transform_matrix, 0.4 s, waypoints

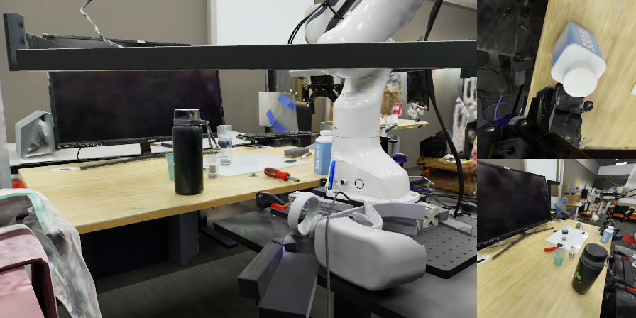R 286 -215 202, 4 -19 -98, 98 20 0, 87. Camera -585 776 286, 80 -58 -18, -59 -81 0
matrix: -0.197 0.980 0.037 0.286 0.962 0.200 -0.186 -0.215 -0.190 -0.001 -0.982 0.202; gripper: 0.087

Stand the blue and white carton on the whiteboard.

matrix: -0.165 0.986 0.036 0.285 0.966 0.169 -0.197 -0.224 -0.200 0.002 -0.980 0.202
